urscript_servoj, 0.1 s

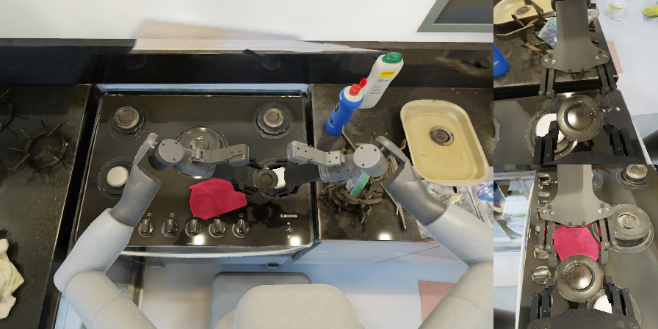R joints 64 50 -67 -101 49 30 48, 404 3 160, 3 83 -56, 100 -3 0, 63. L joints -48 47 43 -99 -35 32 -68, 405 40 162, -3 -85 -52, -100 3 0, 59. Camera 119 70 982, 37 0 -93, 1 -100 0
servoj([1.1171, 0.8737, -1.1685, -1.7699, 0.8527, 0.5258, 0.8427]) # right
rq_move(33) # right
servoj([-0.8463, 0.8284, 0.7546, -1.7274, -0.6107, 0.5615, -1.1886]) # left
rq_move(48) # left

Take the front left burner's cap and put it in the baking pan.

rq_move(178) # right
rq_move(190) # left
